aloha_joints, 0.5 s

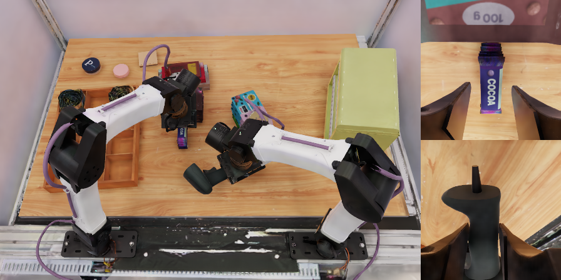R joints 56 92 63 -55 13 118, 186 -46 77, 25 -3 -97, -87 -45 -21, 35. L joints -35 106 79 -43 -14 -34, 337 96 76, 41 1 -91, 3 -100 0, 49. Camera -187 -27 936, 48 3 -88, 1 -100 -3
[-0.613, 1.858, 1.386, -0.746, -0.253, -0.592, 0.55, 0.973, 1.604, 1.108, -0.956, 0.230, 2.067, 0.40]

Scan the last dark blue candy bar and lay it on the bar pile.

[-0.536, 1.755, 1.455, -0.906, -0.225, -0.517, 0.56, 0.933, 1.796, 1.216, -1.067, 0.142, 2.084, 0.00]
